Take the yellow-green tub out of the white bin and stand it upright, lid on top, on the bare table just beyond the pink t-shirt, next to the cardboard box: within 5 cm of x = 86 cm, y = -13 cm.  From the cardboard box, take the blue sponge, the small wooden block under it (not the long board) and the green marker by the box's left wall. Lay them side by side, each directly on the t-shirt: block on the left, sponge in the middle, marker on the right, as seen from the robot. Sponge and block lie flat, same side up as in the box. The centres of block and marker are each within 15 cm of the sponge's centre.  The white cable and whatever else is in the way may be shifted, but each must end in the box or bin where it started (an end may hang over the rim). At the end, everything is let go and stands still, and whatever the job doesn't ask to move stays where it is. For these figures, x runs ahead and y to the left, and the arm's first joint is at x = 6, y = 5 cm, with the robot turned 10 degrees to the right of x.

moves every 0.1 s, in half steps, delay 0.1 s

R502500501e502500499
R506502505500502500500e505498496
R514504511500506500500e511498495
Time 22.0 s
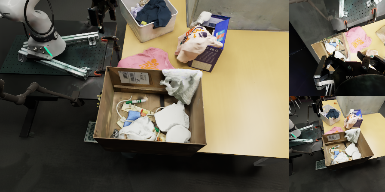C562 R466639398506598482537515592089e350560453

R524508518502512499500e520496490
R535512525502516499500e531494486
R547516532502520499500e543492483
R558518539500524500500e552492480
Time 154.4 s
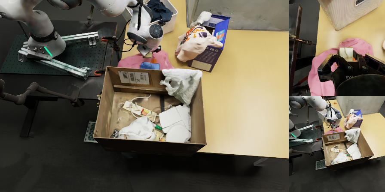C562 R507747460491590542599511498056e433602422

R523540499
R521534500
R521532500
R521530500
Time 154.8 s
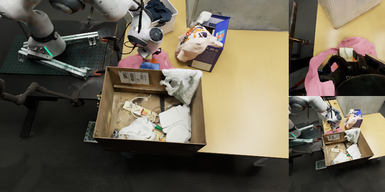C562 R507751460491590542599512497056e434606421

R521532500
R518526499
R518522499
R518516499
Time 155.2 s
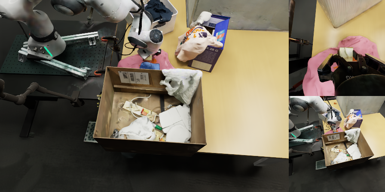C562 R507754460491590542599512497056e435608421

R518514499
R518512499
R518512499
R515512500
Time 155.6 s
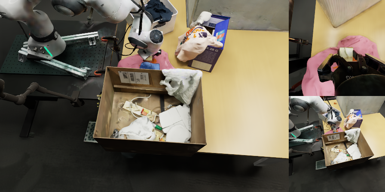C562 R508755460491590542599511497056e436609421

R509508502
R504504501
hold
R498496499
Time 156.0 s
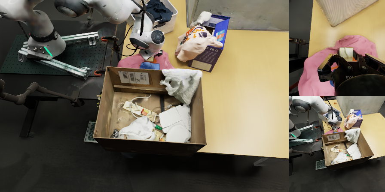C562 R510756460491591541599511497056e437611422

R496496499
R496496499
R496496499
R496496499
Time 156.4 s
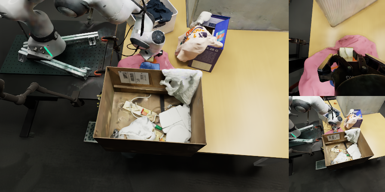C562 R510756460491590542599512496056e437611422

R496496499
R498496499
R498496499
R498494499500500500516
R498492499500500500516
R497450497498500501516
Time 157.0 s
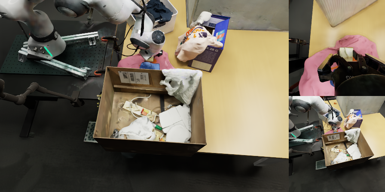C562 R510756460490590542599512496059e437610422

R498410492496498499510
R497374470486496496500
R491350450477494492500
R484342432470492490500
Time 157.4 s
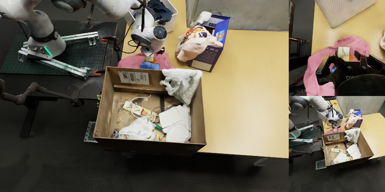C562 R513746458491592539599511497072e434604424

R476344421464490492500
R472350414462490491500
R473356416462490491500
R476358420462490491500
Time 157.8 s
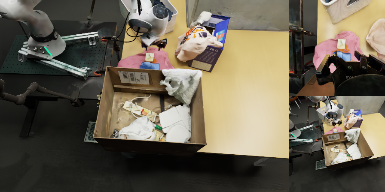C562 R513724446495597523600505500072e424587429

R476360421462490491500
R478402448472492492500
R480444475484496494500
R480482496493498498500
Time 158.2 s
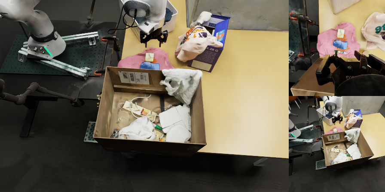C562 R513704434499600505600501504072e413575435

R484504503
R489510505
R493508504
R499506504
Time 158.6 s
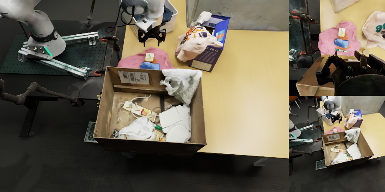C562 R511703434499600503600501504072e411573436

R503502503
R505500503
R504500501
hold
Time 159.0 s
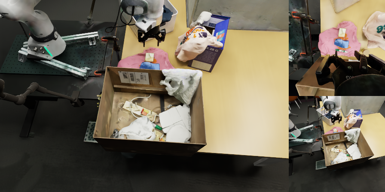C562 R510704434499600503600501504072e411573436

hold
hold
hold
hold
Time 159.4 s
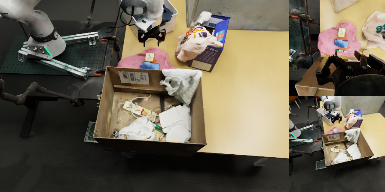C562 R511704434500600503600500504072e411573436

hold
hold
hold
hold
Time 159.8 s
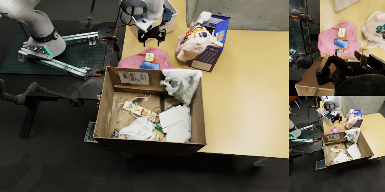C562 R511704434500600503600500504072e411573436

hold
hold
hold
hold
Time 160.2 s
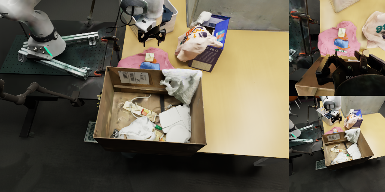C562 R511704434500600503600500504072e411573436

hold
hold
hold
hold
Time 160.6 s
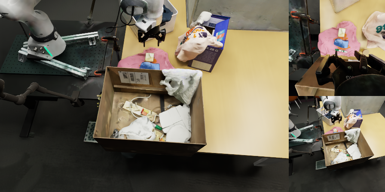C562 R511704434500600503600500504072e411573436

done
